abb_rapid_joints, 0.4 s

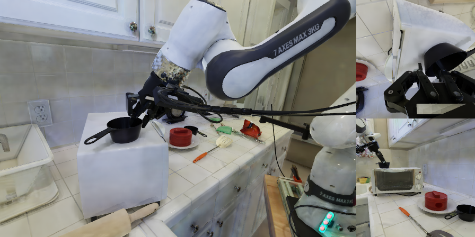R joints -48 -18 70 -131 -5 153 66, 581 206 242, 54 -10 -84, 53 81 25, 33. Camera 315 636 417, 30 -90 -30, -94 -34 6
MoveAbsJ [-48.4,-17.9,69.6,-131.0,-4.7,153.1,66.1], vmax, fine, tool0;
g_MoveTo 33.3;

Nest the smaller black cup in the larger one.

MoveAbsJ [-32.0,-26.2,53.6,-129.3,3.9,141.9,59.5], vmax, fine, tool0;
g_MoveTo 41.6;
